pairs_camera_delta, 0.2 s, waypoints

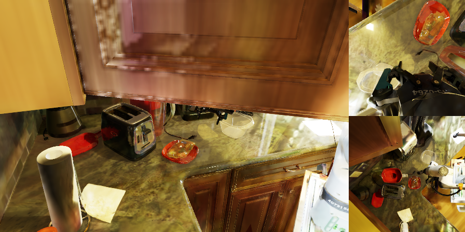R 158 25 1099, -17 75 64, -96 -26 6, 89. Camera 678, 0 -88 -48

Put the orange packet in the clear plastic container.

position x=-35 y=+23 z=-7 rotation rx=-4.4 ry=+9.3 rz=+0.6 grip=-1
